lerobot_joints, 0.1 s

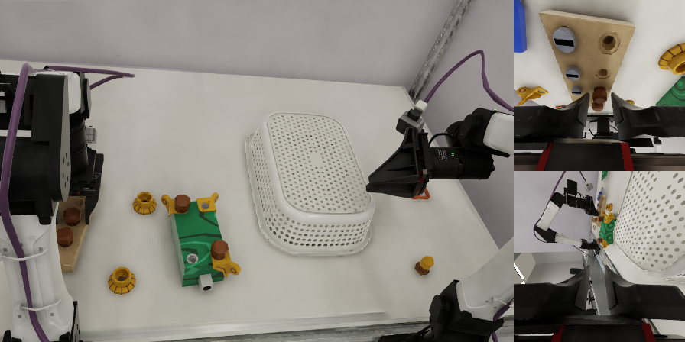R joints -16 88 57 -66 -75 -21, 240 -202 188, 23 94 -26, 18 -30 -94, 31. L joints 0 103 69 -56 -1 1, 280 308 42, 0 1 -100, -2 -100 -1, 46. Camera -249 190 731, 66 -24 -71, -15 -97 19
{"right_j1.pos": -15.8, "right_j2.pos": 87.6, "right_j3.pos": 57.5, "right_j4.pos": -66.1, "right_j5.pos": -75.5, "right_j6.pos": -21.2, "right_grip.pos": 34, "left_j1.pos": -0.1, "left_j2.pos": 102.7, "left_j3.pos": 69.2, "left_j4.pos": -56.4, "left_j5.pos": -1.2, "left_j6.pos": 0.9, "left_grip.pos": 51}

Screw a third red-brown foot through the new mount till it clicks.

{"right_j1.pos": -15.8, "right_j2.pos": 87.6, "right_j3.pos": 57.5, "right_j4.pos": -66.1, "right_j5.pos": -75.5, "right_j6.pos": -21.2, "right_grip.pos": 34, "left_j1.pos": 0.2, "left_j2.pos": 102.4, "left_j3.pos": 68.6, "left_j4.pos": -55.6, "left_j5.pos": -1.2, "left_j6.pos": -0.3, "left_grip.pos": 46}
